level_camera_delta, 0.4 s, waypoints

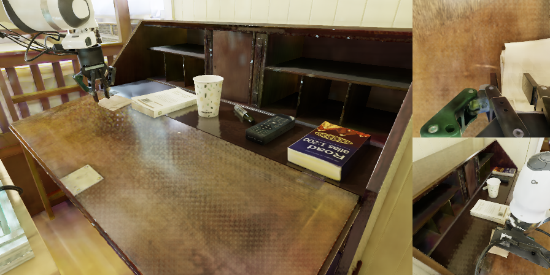R -359 263 827, 4 100 5, 71 -6 71, 35. Camera 289, 0 45 89, 100 1 0

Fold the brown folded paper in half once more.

R503406476500500500552
